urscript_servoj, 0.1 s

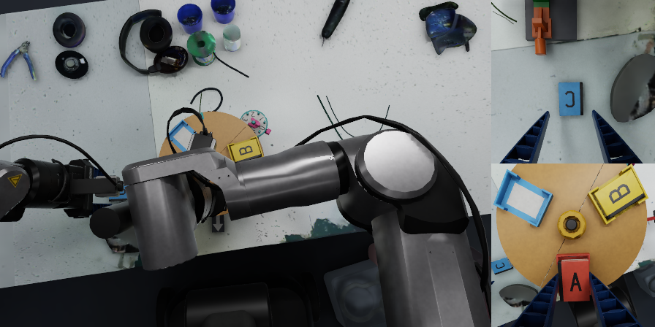R joints -82 -25 73 -103 -66 95 25, 302 24 182, 15 -6 -99, -32 -95 0, 39. L joints -51 68 -72 -86 -81 -50 -16, 345 263 52, -1 -33 -94, -100 5 -1, 57. Camera 241 -57 859, 17 -2 -99, -11 -99 0
servoj([-1.4359, -0.4352, 1.2717, -1.8050, -1.1507, 1.6582, 0.4426]) # right
rq_move(156) # right
servoj([-0.8868, 1.1838, -1.2546, -1.4985, -1.4099, -0.8776, -0.2854]) # left
rq_move(111) # left

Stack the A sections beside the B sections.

servoj([-1.4233, -0.4407, 1.2719, -1.7931, -1.1513, 1.6410, 0.4230]) # right
rq_move(185) # right
